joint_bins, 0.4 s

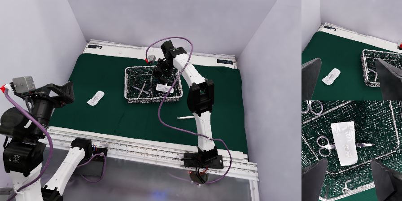R joints 24 132 125 -65 -16 -48, 450 -83 114, 16 37 -92, 96 -28 6, 68. L joints -6 26 72 -44 -10 -13, 157 310 434, 100 7 3, 6 -97 23, 86. Camera -159 -41 932, 48 3 -88, 6 -100 0

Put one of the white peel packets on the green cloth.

129 140 136 123 124 123 198 128 128 128 128 128 128 255
